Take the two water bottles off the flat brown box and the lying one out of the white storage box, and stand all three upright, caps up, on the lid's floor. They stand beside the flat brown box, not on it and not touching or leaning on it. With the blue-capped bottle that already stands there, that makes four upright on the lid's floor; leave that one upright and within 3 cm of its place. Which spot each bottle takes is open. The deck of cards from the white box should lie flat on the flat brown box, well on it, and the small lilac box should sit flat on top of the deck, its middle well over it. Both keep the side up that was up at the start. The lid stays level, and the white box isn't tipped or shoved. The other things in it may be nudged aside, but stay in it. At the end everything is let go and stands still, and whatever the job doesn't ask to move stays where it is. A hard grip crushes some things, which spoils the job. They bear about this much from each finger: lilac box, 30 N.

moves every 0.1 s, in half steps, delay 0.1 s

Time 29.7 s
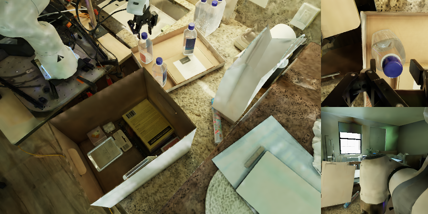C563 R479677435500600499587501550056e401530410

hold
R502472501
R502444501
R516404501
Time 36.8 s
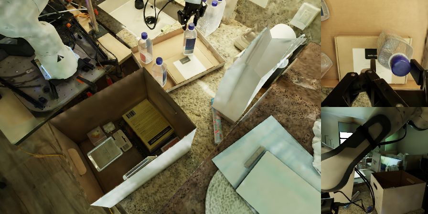C563 R532670442498600499586502550056e437547401

R520506511501500496460
R520506511501500496460
R520506511501500496462
R520506509501500496472
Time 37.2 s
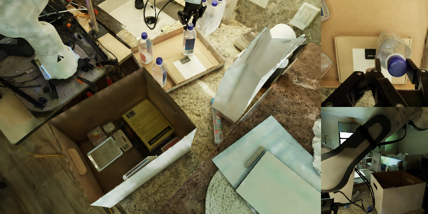C563 R532670442498600499586502550038e437547401

R520506509501500496481
R518508508501502496484
R515508507501502498484
R511508504501500498484
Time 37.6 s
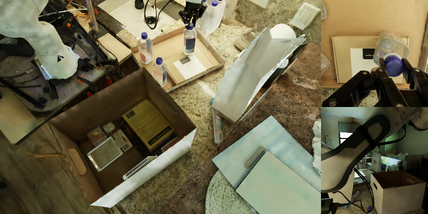C563 R533670443499600499586501550031e438547401

R508506503
R504506501
R500506500
R500504500
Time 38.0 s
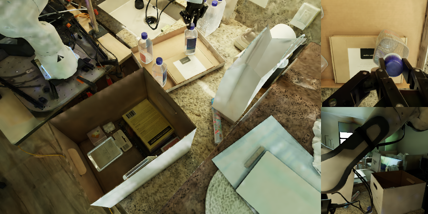C563 R535671443500600499586501550031e438548401

R491482501
R485460501
R454460504
R422462508
R392468509
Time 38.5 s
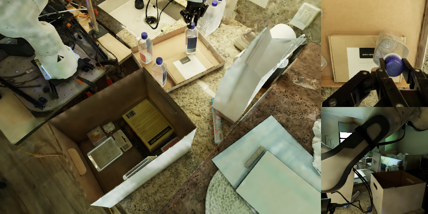C563 R534669444500600499586500551031e437547402

R376472506
R367474500
R367476494
R394478488
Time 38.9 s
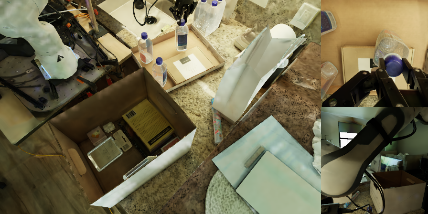C563 R519668448499600500586500551031e429541404

R395484486
R394488488
R394494490
R411492488
